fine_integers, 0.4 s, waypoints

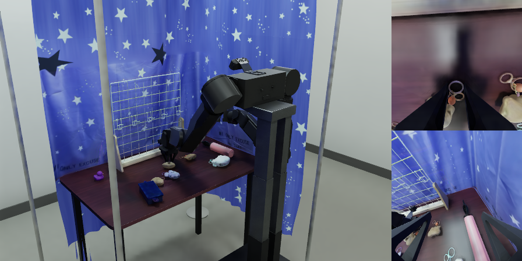R 445 -235 228, 94 -1 -35, -12 -95 -30, 99. L 542 68 13, 8 -1 -100, -4 -100 1, 30. Camera -984 1163 881, 72 -61 -34, -65 -76 0
44530,-23489,22767,-24107,4033,-16798,9908,54249,6756,1272,31278,-642,1182,2978

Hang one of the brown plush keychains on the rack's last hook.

44397,-23525,22552,-24111,4033,-16793,9908,53531,7444,7270,31017,-1051,3018,2718
